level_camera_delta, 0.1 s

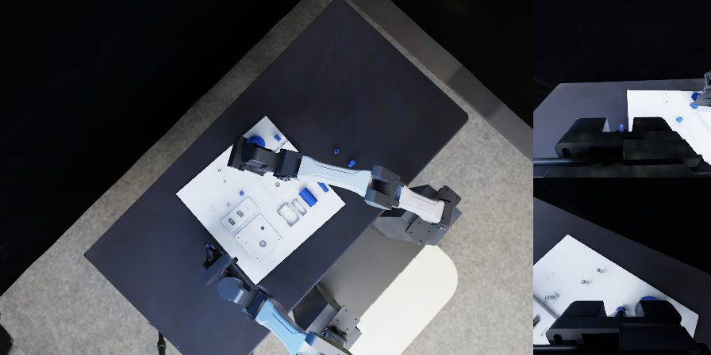R -47 1395 164, -59 79 16, 27 0 96, 13. L -165 1342 -102, -64 37 68, 72 -1 69, 9. Camera 1428, 0 100 8, 100 0 0

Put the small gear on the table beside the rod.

R493477502502500504487 L479496507489463481499
